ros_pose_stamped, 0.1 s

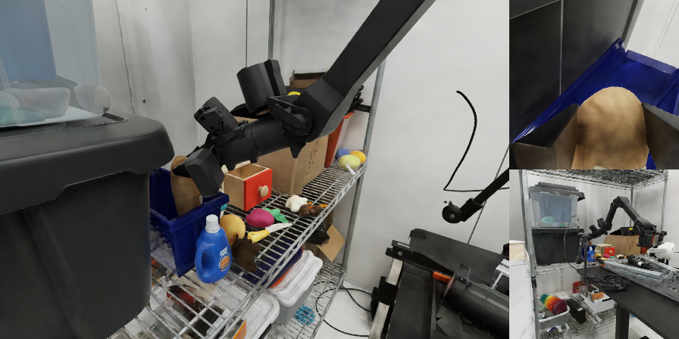R 612 85 199, 81 44 -39, 52 -85 12, 36. Camera 256 324 357, 59 -72 -37, -77 -64 2
pose: {position: {x: 0.6125, y: 0.0849, z: 0.1991}, orientation: {x: -0.794, y: -0.257, z: -0.541, w: 0.101}}
gripper: {position: 0.0364}

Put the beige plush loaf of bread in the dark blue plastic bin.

pose: {position: {x: 0.6191, y: 0.0892, z: 0.1871}, orientation: {x: -0.803, y: -0.261, z: -0.525, w: 0.104}}
gripper: {position: 0.0294}
